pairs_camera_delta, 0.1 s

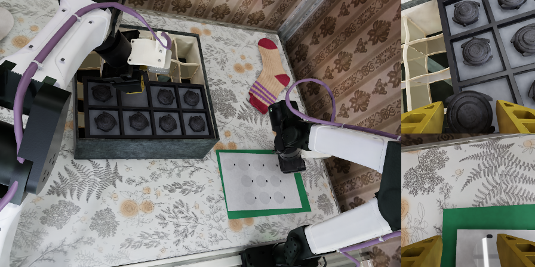R 259 66 918, 33 25 91, 11 95 -30, 44. L -129 -124 699, 29 32 90, -7 95 -32, 40. Camera 723, 38 -43 -82

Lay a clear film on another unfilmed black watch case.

R: position x=+7 y=+12 z=+0 rotation rx=-3.2 ry=+2.1 rz=-1.6 grip=+1 | L: position x=-7 y=+19 z=+8 rotation rx=-5.7 ry=+0.2 rz=-3.4 grip=-13
